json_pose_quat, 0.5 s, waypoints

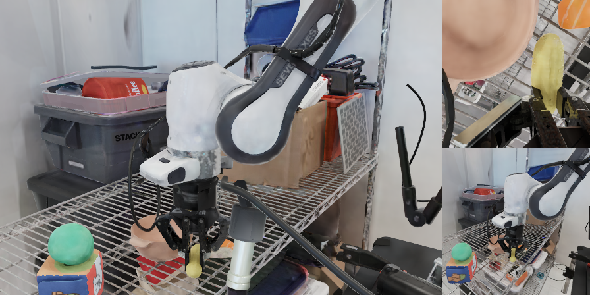R 587 5 32, 1 1 -100, -85 -52 -1, 21. Camera 148 540 447, 56 -78 -28, -81 -58 0
{"arm": {"position": [0.587, 0.005, 0.032], "rotation": [0.005, -0.873, 0.488, -0.004], "gripper": 0.021}}

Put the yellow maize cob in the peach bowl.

{"arm": {"position": [0.634, -0.014, 0.121], "rotation": [-0.001, -0.826, 0.563, 0.001], "gripper": 0.000}}
